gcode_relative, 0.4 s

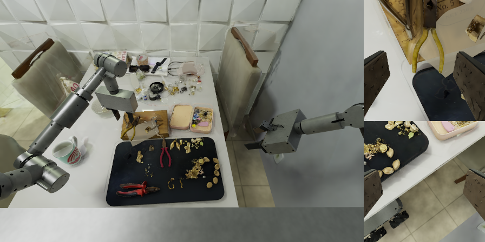R 439 -266 170, 33 47 -82, 82 -57 0, 78. L 594 268 102, -1 1 -100, -26 -97 0, 60. Base. Head 0 52. Camera 85 1 720, 62 0 -78, 0 -100 -1

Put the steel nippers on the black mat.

T2 G91 G1 X81.7 Y21.1 Z-2.9 A0.1 B-0.9 C18.4 S59.4
